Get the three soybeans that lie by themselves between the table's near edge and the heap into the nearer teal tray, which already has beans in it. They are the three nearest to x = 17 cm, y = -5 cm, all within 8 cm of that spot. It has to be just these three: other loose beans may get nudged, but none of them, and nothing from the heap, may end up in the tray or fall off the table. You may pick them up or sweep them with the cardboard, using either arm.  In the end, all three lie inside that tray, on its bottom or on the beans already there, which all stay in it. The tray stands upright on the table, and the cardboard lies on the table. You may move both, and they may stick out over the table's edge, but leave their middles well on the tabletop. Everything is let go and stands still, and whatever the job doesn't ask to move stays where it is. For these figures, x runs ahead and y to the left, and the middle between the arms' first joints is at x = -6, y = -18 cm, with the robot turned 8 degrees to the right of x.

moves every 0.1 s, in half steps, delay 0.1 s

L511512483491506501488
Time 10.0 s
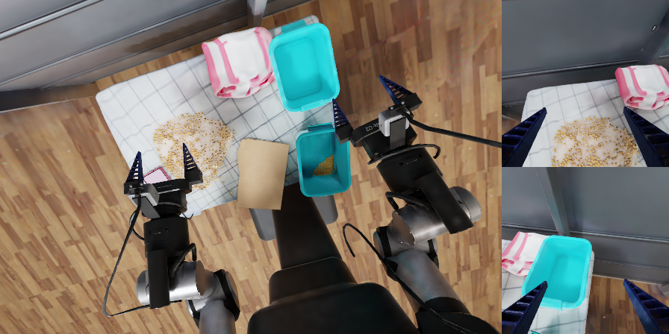C610 R558651242463558573589499546104e600646145 L450650208484557581598501519103e474647103

L524522466482510502488
L531530452475514503477e447486482
L537532448473516505483e435482480
L523524462481512506491
L529524464482512502482
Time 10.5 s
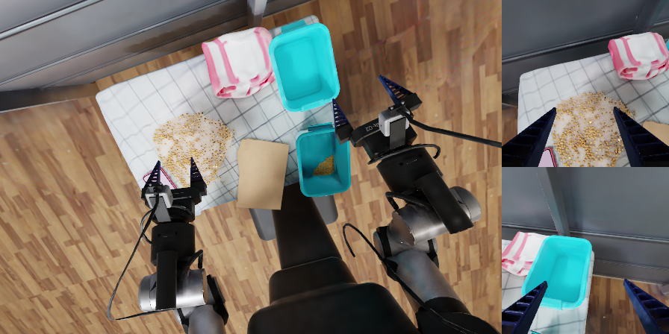C610 R558651242463558573589499546104e600646145 L457657199490570571600505508077e465645100

L533532453474514501483e461484496
L524524464480512503490e456482496
L522522465481512504482
L534532455475516503483
L525524467481512504490e465482502
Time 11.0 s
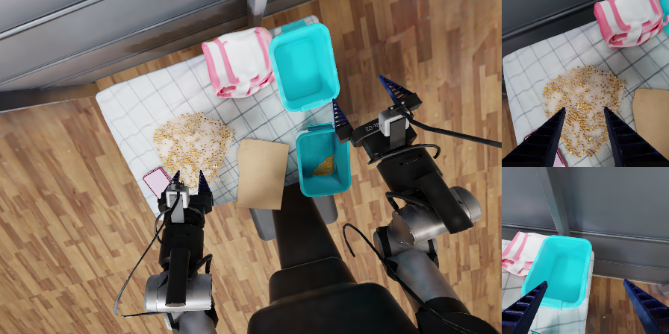C610 R558651242463558573589499546104e600646145 L464664188496583556600507496049e458642100

L525526469482512502482e457478501
L527538457475516503483
L524532466480512503490
L521532472482510502487e469480509
L521536467480512503488e462474511
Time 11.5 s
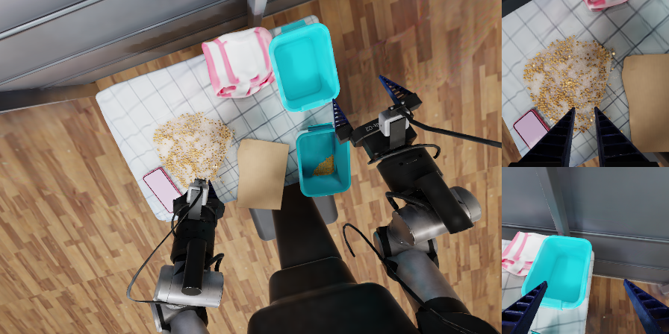C610 R558651242463558573589499546104e600646145 L470672179500592540598507484025e452639102

L517534468480512503494
L511520483489506502500
L509516488491504501500e472480511
L511518487491506501500e465472514
L506518485490508503500
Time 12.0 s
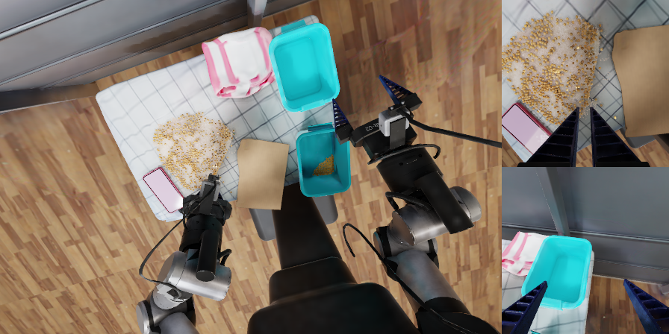C610 R558651242463558573589499546104e600646145 L474678173501596528597506476016e446634104

L507516488491506501500
L505512491493504502500e477480515
L505510491e470472516
L503508493495504502500
L505508491494504500500
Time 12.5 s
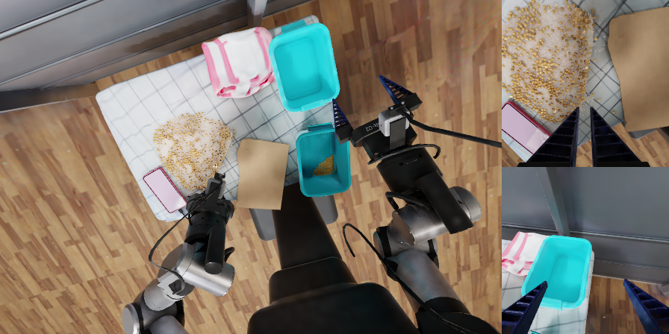C610 R558651242463558573589499546104e600646145 L476682170501598522596505472016e440629107

L504508495496502500500e479478516
L504508495e472470517
hold
hold
hold
